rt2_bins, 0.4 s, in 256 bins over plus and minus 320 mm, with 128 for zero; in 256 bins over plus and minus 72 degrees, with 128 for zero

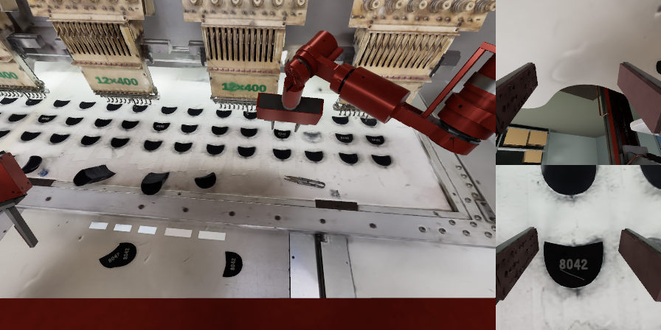R 675 -115 26, 47 -7 -88, -16 -99 0, 67. L 271 461 80, -46 -22 -86, 44 -90 0, 67. Base. Head 0 52. Camera 113 1 534, 62 0 -78, 0 -100 0

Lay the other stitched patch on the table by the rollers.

0 128 129 127 128 128 128 74 128 128 128 128 128 128 74 128 128 128 128 128
